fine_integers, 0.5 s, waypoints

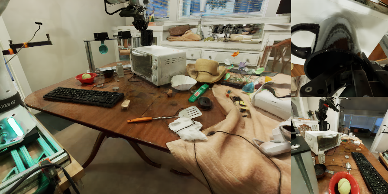R 818 103 301, 33 5 -94, -3 100 4, 10. Camera 2 -665 378, 65 61 -45, 67 -74 -4
81839,10256,30121,-314,27987,656,959

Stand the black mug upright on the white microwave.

83138,10031,27552,133,27982,-103,43
